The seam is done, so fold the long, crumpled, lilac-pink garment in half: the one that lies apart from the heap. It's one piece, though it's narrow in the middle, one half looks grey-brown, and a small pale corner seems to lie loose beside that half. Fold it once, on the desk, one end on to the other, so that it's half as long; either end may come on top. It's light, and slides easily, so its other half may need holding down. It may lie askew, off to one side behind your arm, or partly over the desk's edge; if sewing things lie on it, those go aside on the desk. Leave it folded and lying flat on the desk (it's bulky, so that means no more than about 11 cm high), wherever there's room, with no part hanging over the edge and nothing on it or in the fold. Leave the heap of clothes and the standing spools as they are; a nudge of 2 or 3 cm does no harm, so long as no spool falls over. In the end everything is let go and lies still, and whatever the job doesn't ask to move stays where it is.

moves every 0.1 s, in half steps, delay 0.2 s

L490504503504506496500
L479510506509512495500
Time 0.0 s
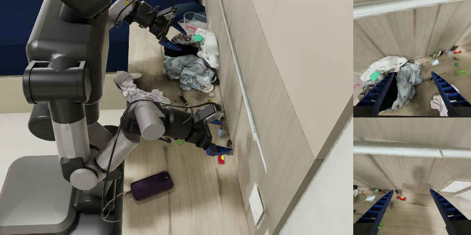C550 R539722414582554519521501402102e432720384 L506728545580557483478503403102e397720536

L472516513509512495500e441466524
L483510510504506498500e452466531
L479518506506508501500
L477514504509514495500
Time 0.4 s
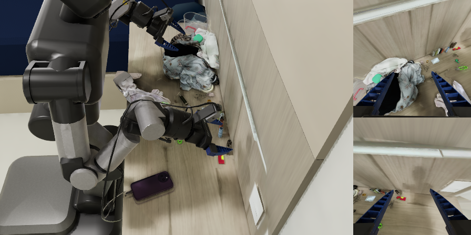C550 R539722414582554519521501402102e432720384 L504728546582554480471509405102e391717537

L473516511509514495500
L474514513509512495500e465474508
L474514513511512495500e467472511
L471518509510514497500
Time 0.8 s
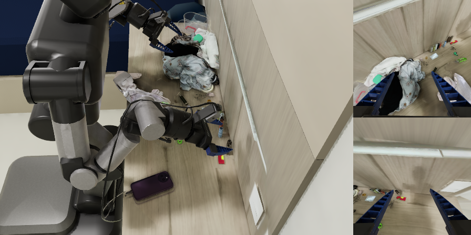C550 R539722414582554519521501402102e432720384 L499731546581553476463515408102e385713539

L473516509509514495500
L474512513509512495500
L474514513509512495500
L473514511509512495500
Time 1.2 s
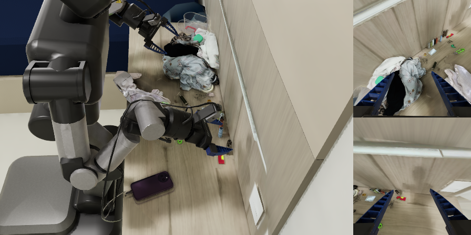C550 R539722414582554519521501402102e432720384 L493734548581551471453525415102e379709540

L473514511509512495500
L473514511509512495500
L473514511509512495500
L473514511509512495500e489488507
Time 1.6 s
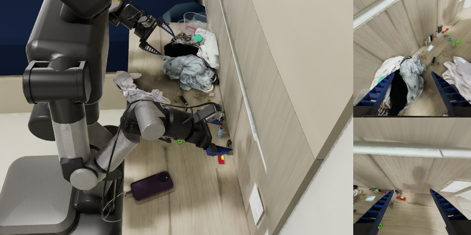C550 R539722414582554519521501402102e432720384 L488736550580550466446534423102e377707540

L475514511509514495500e491488507
L475514511511514495500
L475512509511512495500
L473512509509512495500
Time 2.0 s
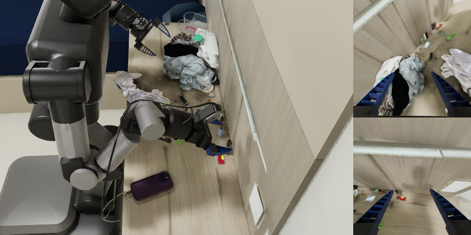C550 R539722414582554519521501402102e432720384 L483739552578549461440542432102e375705540

L473514511509514495500
L475514511509514495500
L477512512509514495500
L477510510509514495500e492480519
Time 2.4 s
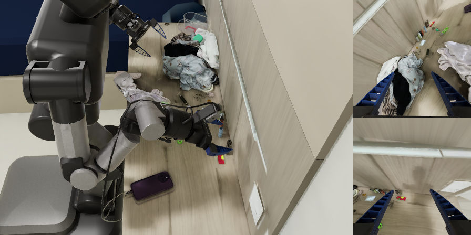C550 R539722414582554519521501402102e432720384 L478741553576548457436548440102e375705541

L477510510511514493500e490476521
L473516509509512495500
L473514507508512497500
L473512509509514495500
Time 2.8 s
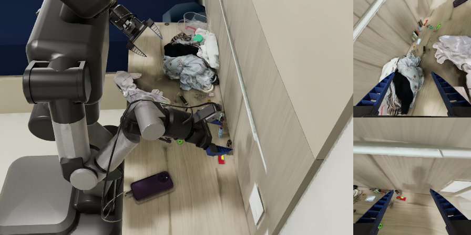C550 R539722414582554519521501402102e432720384 L473743555574548452432557453102e374702544

L475512511509514493500e494476523
L477512510509514495500e493472527
L471516507510514497500
L473514507509514495500
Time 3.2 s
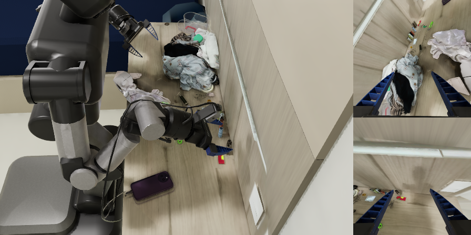C550 R539722414582554519521501402102e432720384 L468746557571548448431563464102e374700547

L475512509509514495500e498478522
L479510510511514493500e497472528
L471516507508514497500
L471516509508514497500
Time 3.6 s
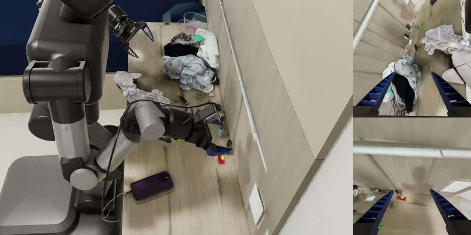C550 R539722414582554519521501402102e432720384 L463748558567549444431569477102e374696551

L475512509509514495500
L479510508509514493500e501474524
L479512510511514493500e499466528
L469516507510514497500
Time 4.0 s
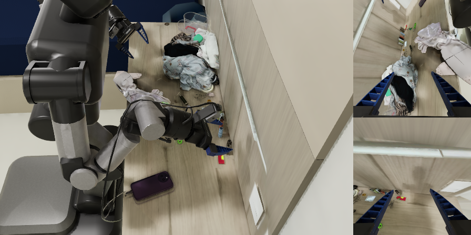C550 R539722414582554519521501402102e432720384 L458751560563550441432573489102e374694554

L471514507508512497500
L473514507509512495500
L477514510511514495500e507474525
L477512510511516495500e509468531
